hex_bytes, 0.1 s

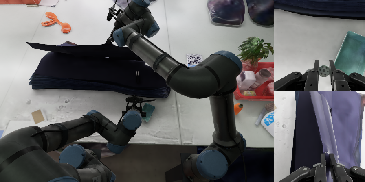R -155 696 754, -61 79 -1, 12 10 99, 9. L -2 909 392, 2 87 50, 100 0 -5, 18. Camera 1009, 1 86 51, 100 -1 0

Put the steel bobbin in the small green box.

800800800800800800FFF7958D67FA800800800FFE
